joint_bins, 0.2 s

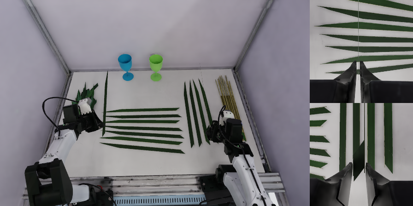R joints -9 38 21 -24 -12 8, 224 -302 101, 77 8 -63, -9 -97 -24, 21. L joints 2 83 49 -19 28 -8, 336 238 122, 57 -45 -69, -13 -88 46, 2. Camera -132 26 985, 54 -7 -84, -14 -99 -1

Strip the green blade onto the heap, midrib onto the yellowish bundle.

76 155 134 142 108 85 29 152 144 143 119 128 159 0
